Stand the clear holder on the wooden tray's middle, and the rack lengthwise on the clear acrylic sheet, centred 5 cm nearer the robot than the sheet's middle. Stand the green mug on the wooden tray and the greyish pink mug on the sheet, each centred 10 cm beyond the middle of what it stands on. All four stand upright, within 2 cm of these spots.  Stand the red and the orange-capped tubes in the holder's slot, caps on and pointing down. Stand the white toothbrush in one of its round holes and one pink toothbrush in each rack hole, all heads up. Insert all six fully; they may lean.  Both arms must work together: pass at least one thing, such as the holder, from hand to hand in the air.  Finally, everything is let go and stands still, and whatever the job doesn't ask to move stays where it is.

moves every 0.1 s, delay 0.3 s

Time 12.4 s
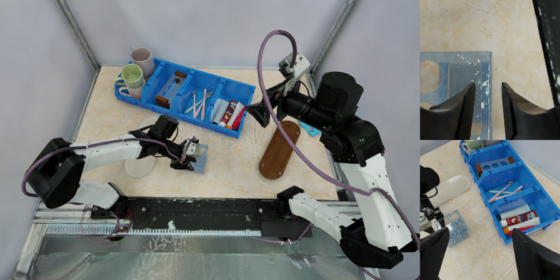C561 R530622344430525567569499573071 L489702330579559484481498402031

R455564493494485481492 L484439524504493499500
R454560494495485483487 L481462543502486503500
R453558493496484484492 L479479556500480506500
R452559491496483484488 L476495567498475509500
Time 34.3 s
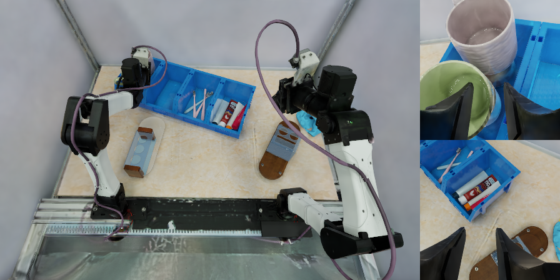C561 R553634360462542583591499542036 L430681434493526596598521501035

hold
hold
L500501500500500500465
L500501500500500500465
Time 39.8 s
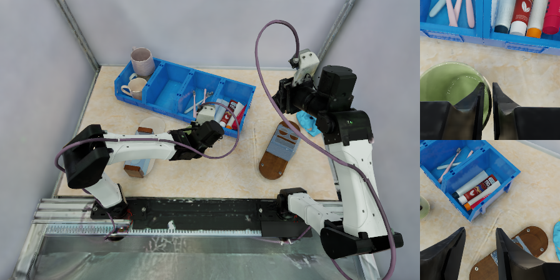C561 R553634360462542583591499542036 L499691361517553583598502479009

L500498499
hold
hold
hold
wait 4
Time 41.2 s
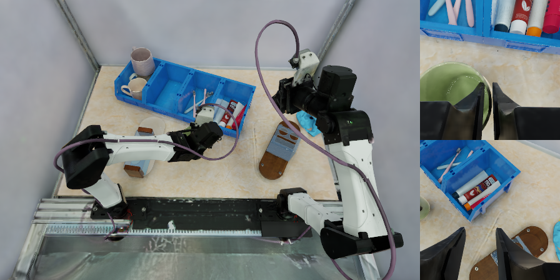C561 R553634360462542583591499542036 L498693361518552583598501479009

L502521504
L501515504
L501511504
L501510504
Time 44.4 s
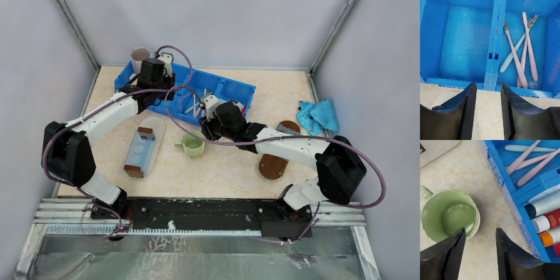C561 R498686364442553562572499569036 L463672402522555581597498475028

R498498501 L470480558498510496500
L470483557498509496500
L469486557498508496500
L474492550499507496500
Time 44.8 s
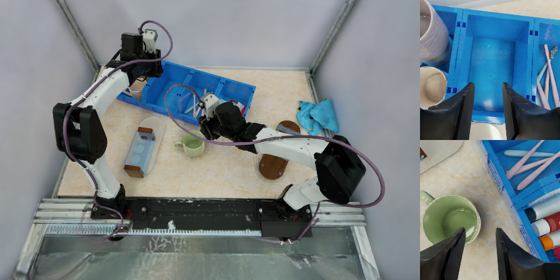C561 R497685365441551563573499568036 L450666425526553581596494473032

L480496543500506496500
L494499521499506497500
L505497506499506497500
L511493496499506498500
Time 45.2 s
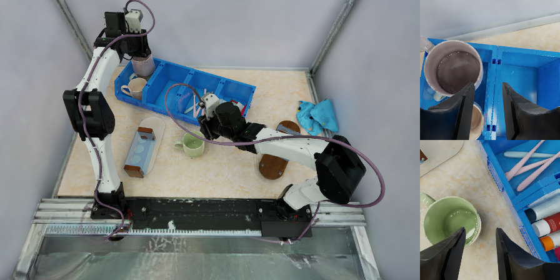C561 R497684365442551563574500568036 L436663447527551581596493472032

L512488496501505498500
L511486498502505498500
L511487498502504498500
L510488499502504498500
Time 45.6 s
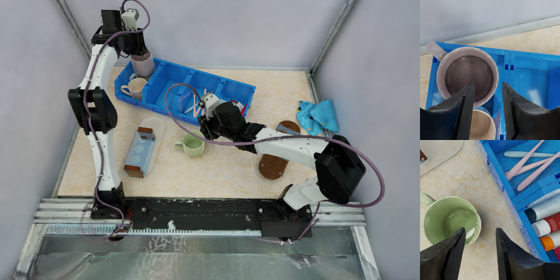C561 R497685365442551563574500568036 L433666451528554580596491472032

L508493499501503498500
L506497499
L505500499
L503502500
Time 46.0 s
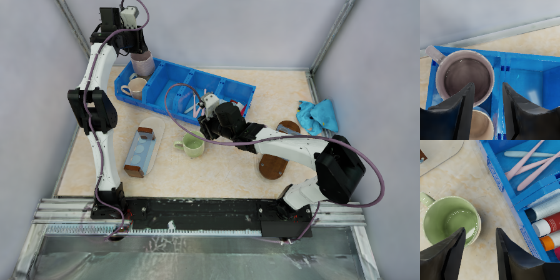C561 R497685365442551563574500568036 L434663451530552580595491470032

L501502500
hold
L499502501
L498502501
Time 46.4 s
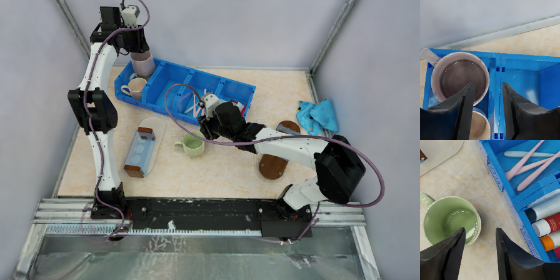C561 R497685365442551563574500568036 L436662450533551579594490468032

L498502501
L499501501
L499501501
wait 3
L499498500
hold
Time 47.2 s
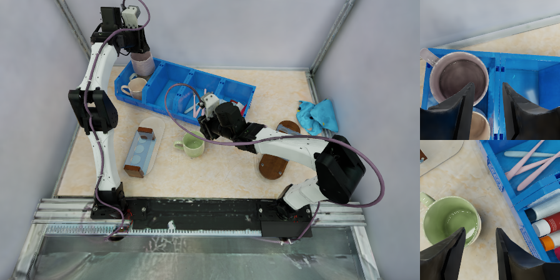C561 R497685365442551563574500568036 L436663451533552579594490468032

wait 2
R495505505500506504500 L504510507499500498500
R491509509500511508500 L509521514498500496500
R488519509499512508500 L510530518498500496500
R489525507499511507500 L511537518497501497500
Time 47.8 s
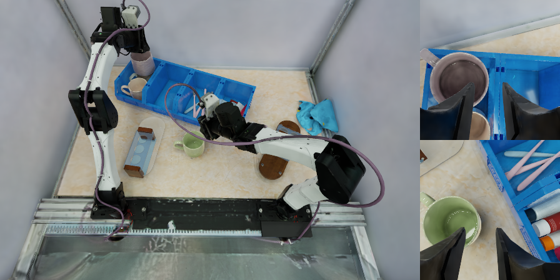C561 R497685365442551563574500568036 L436662451533552579594490468032

R493527506499509505500 L511535513498501498500
R495526506500506504500 L511527510499501498500
R498525507500505502500 L509512507
R502526507499505501500 L506506505
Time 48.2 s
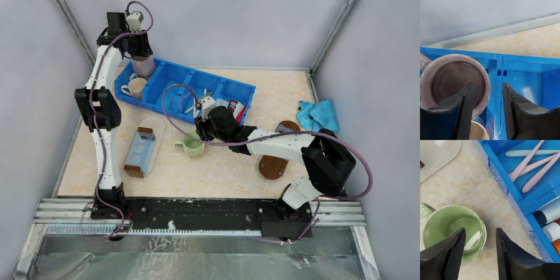C561 R493689366444550566578504563036 L437671454533554577594486469032

R503519505499504501500 L505507504
R505512503500504501500 L503508502
R506504502500503501500 L503509502
R506501503501503502500 L504509501
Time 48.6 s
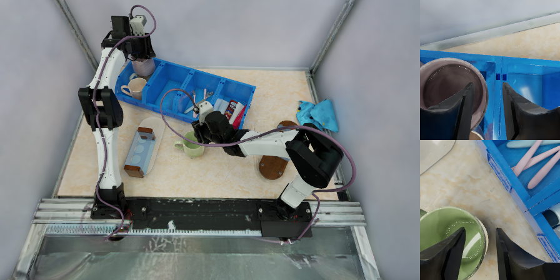C561 R491699368446552567580505560036 L439675456534554577594485469032

R506502502500503501500 L503508501
R506502502500503501500 L503505501
R506502502 L502501501
R505501502
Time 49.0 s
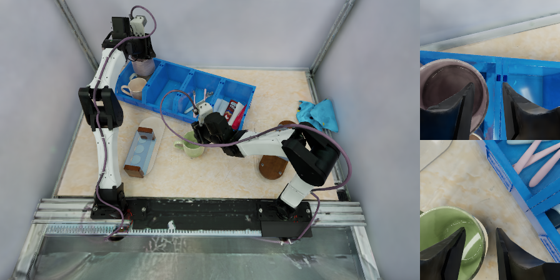C561 R491700368447552567580505560036 L439677456534554577594485469032

R502500501
R501498501
R501498501
hold
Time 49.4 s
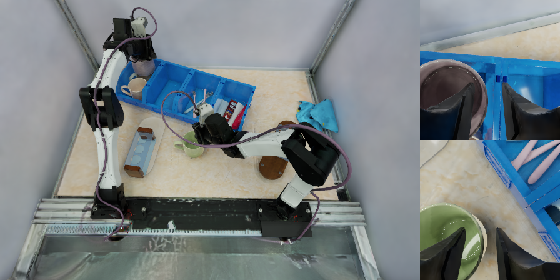C561 R491701368448552568581506558036 L439678457534554577594485469032

hold
R500498500501500500463 L500500499500501500468
R500498501501500500463 L500500499500501500468
R500498501501500500475 L500500499500500500479
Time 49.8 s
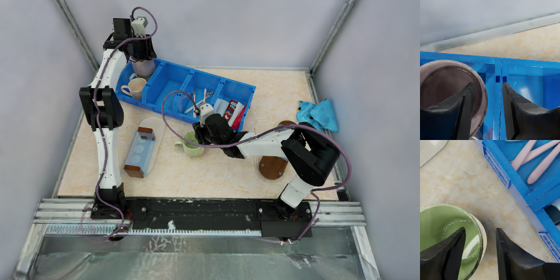C561 R492701368448552568581506558036 L439678457535554577594485468032

R500499500500499500493 L501500499500501500494
R500499500500499500493 L500500499500501501494
R500498500500499500493 L500500499500501501494
hold
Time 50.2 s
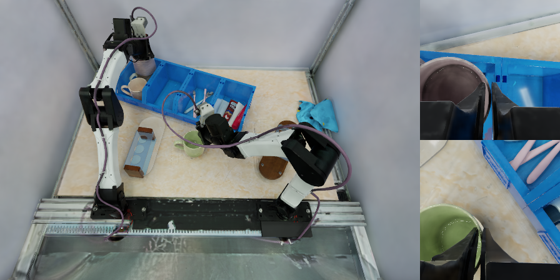C561 R492701368448551568581506558008 L439678457535554577594484469007

hold
hold
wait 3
R503491495498500497493 L499488499501500499494
R506483491495499494493 L496477499503499498494
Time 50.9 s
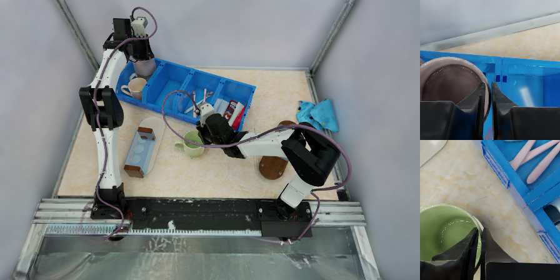C561 R492701368448551568581506558008 L439678457535554577594485469007

R505466492495499494493 L496467499504498498494
R500449496498499497493 L496456499506498497494
R499437502 L495450498507498498494
R503430505503500504493 L495447499509499499495
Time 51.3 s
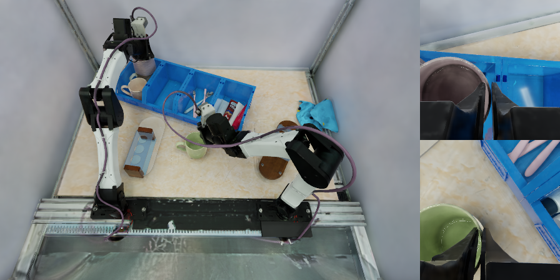C561 R495701366450557566581504558008 L439678457535554576594485469007

R518432505503501504493 L490442499511496501496
R530435505502502504493 L484432501515492503496
R542438505502503503493 L482430493516484504496
R546439504503503503493 L480427482517475504496
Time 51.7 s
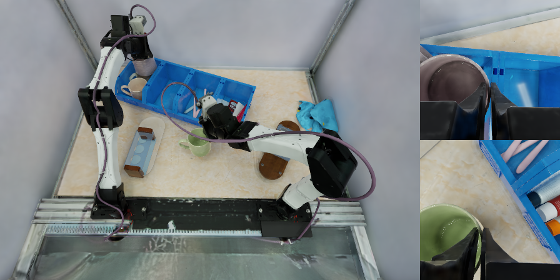C561 R497690364452561564581502559008 L439675454535557574594483469005

R546438504503502504493 L485432456515465504496
R544438504504501504493 L492434439515459503496
R544439505504500505493 L497438432517455503496
R544441506505499505493 L507444429517453500496
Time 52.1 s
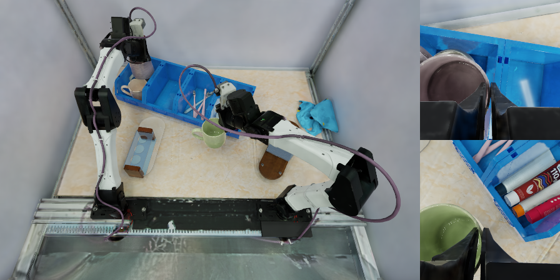C561 R514674366457560567585501553008 L436677448525562574597486479005

R546447509506499504493 L517454426516454497496
R548451511507499504493 L522468423514454494496
R550459516508499503493 L513478432513456497496
R552464520509499503493 L499481443514456500496
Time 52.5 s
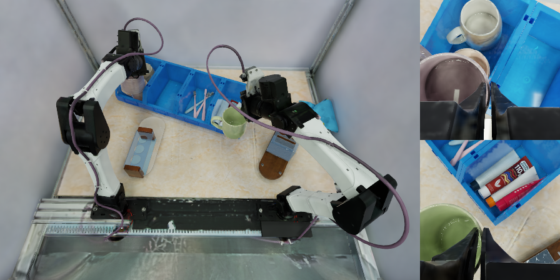C561 R533659367461558571588502547008 L435672423491562578599498514005

R554473524510500502493 L488485465514463504496
R555479527511500501493 L484490480513470507496
R555489531511500501493 L479485493513477507496
R554497535510500500493 L476481500512482507496
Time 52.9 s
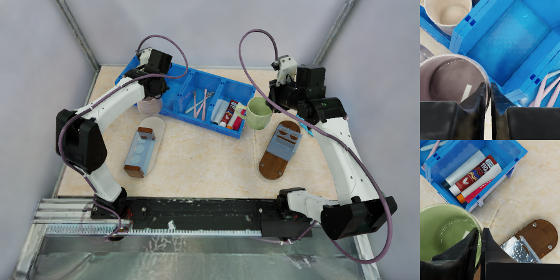C561 R555652371468556576593501538008 L451674401474563573592494538005

R553503538510500500493 L476480503511485507496
R553509538510500499493 L477481503509488507496
R553516536508500500493 L479482503508489507496
R554522533506501500493 L479482503508490508496
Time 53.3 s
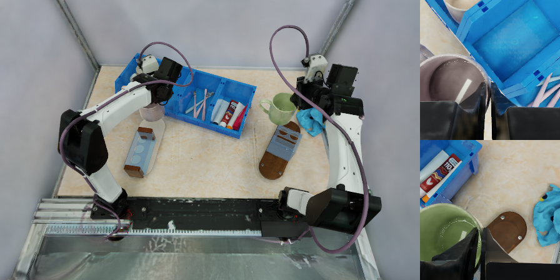C561 R577654376477555581596499527007 L452675397465561571586492550005

R544522529504501501493 L480483503507490508496
R535519524503500502493 L482484503507492507496
R516508519504498502493 L485485502506493506496
R504499516506496502493 L488487503505495505496
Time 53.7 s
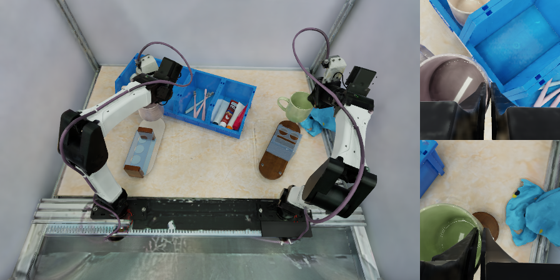C561 R597661382485555582598499519007 L450675397462559571585492553005

R497493514506495502493 L492489502504496503496
R495492513506494502493 L495490502503498502496
R495493512506495502493 L498492502
R495494512505495502493 L500493501
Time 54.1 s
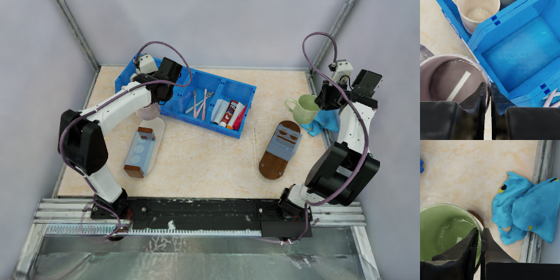C561 R604667384488556582599499515007 L447673397456555571582494556005

R496494511505496501493 L501494501
R497496508503497501493 L502496501
R498496505 L501497500
R499496503
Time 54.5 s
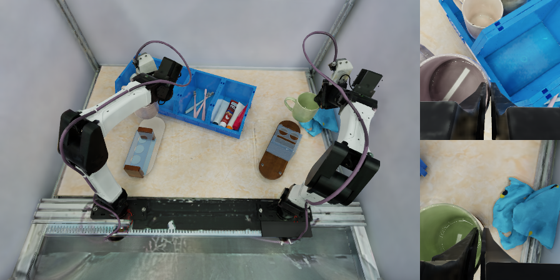C561 R604666386485554583598499518007 L446672398453553571582494558005

R500496501
R501496501
R501497500
R501497501
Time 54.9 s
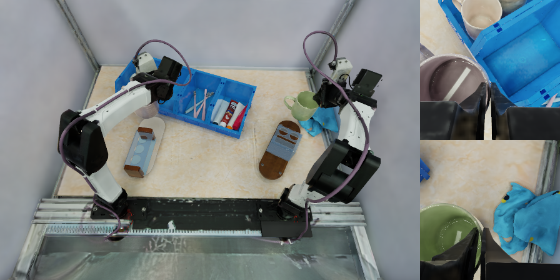C561 R603666387483552584598500520007 L447671398454552571581494558005

R501497501
R501497500
hold
hold
hold
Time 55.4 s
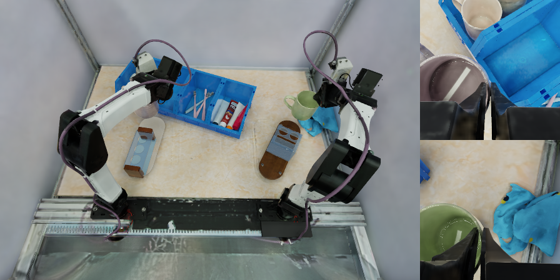C561 R603665388483552584598500520007 L447671398454552572582494557005

hold
hold
hold
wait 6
R502507499503501497493 L500509502503491497496
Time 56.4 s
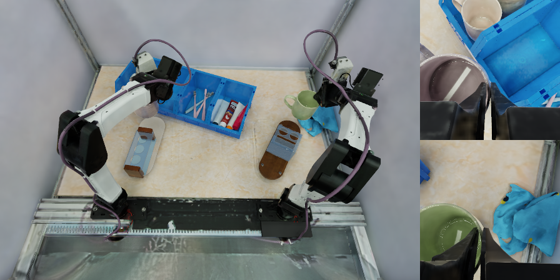C561 R603665388483552584598500520007 L446671398454552572582494557005

R503514498507501495493 L499516505506482494496
R503528498507500495493 L499529505505483494496
R502537498505500496493 L498541506503486498496
R503538501505500496493 L497550502501491501496
R504537504505500496493 L495554500501494502496
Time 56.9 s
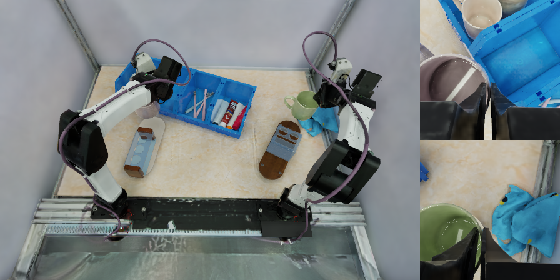C561 R603667387484550585598498520007 L447672398452552570577488562005

R503541503503500497493 L495556499500495504496
R502546501501500499493 L494555499499496504496
R501542500 L495545501499496504496
R501536499 L495538501500496504496
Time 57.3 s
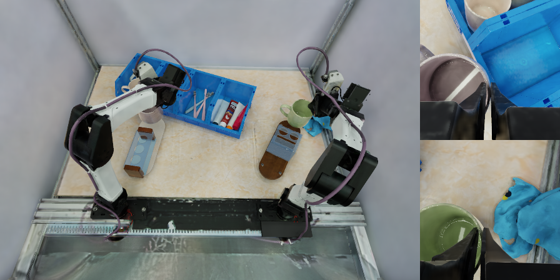C561 R603678386484549585598497520007 L447683398449554567573486567005

R500528498500500499493 L494531500500497504496
R500524498500500499493 L493529498499497505496
R499520497 L492524496499497505496
R499518496 L492520496498497505496
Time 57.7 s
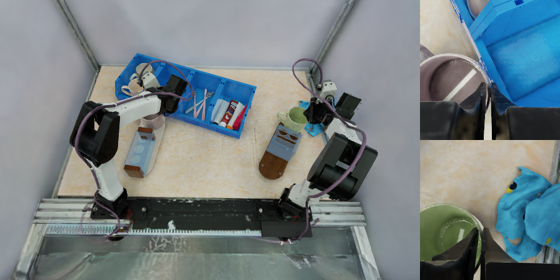C561 R603689386484551585598498520007 L447694398448555566572487568005

R498515496 L492517496498497505496
R499512496 L492515496498497505496
R499513496499500500520 L492515496498497505520
R499513495499500500520 L492515496498497505520
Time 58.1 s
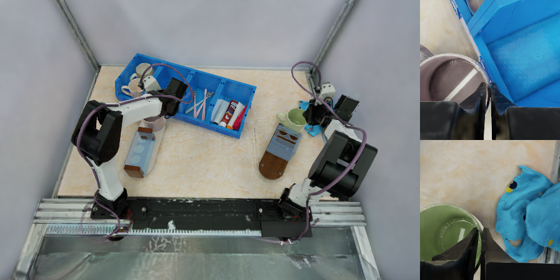C561 R603691387484550585598498520007 L447697399448554566572487568005

R498512496498500500518 L493514496498497505518
R496515493496500501500 L496517494496499503500
R496514493495500502500 L499517493495500501500
R498511494496500501500 L501512495496501499500
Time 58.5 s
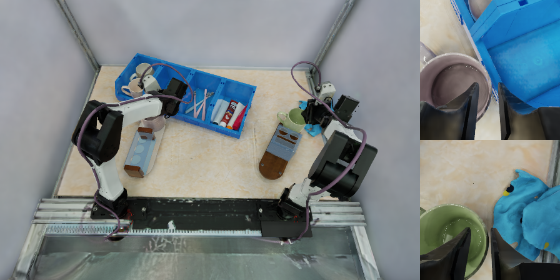C561 R603691387485548586598495520025 L445696399445551566571487569023

R499508496497500501500 L502506497498501498500
R499506496 L502505497
R499505497 L502504497
R496495485494499503500 L501490485494500501500
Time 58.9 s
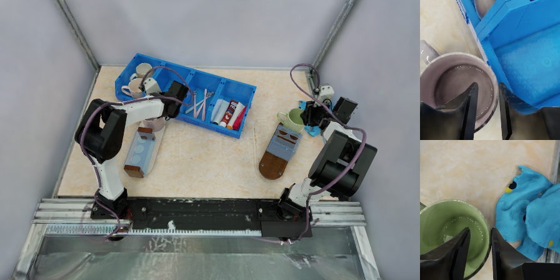C561 R603693387484549586598497520026 L444699399443550565570490570024

R493485474490498505500 L500475473490499503500
R497465469491500505500 L511458473490503503500
R501444472495501504500 L521442478493507500500
R505431483502507500500 L530432484496516493500
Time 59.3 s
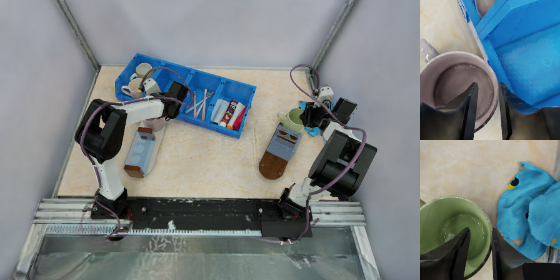C561 R603695385484552584598499520026 L444699397442551564570491571024

R507426494506512498500 L534430486497524487500
R480447504504513499500 L526436480495532483500
R458465512502513501500 L520441476494538480500
R433481519500510502500 L517447472493542479507
